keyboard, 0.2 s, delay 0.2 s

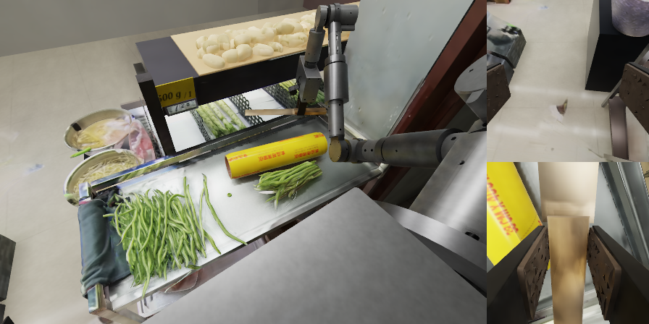R 206 503 698, 0 100 -1, 2 1 100, 25. L -606 676 52, -45 61 66, 84 2 55, 78. Base. Head -32 49. Camera 661, 0 75 66, 100 0 0

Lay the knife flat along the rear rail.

R> a29 f14 s2 q10 x11 B 0 0 0.1
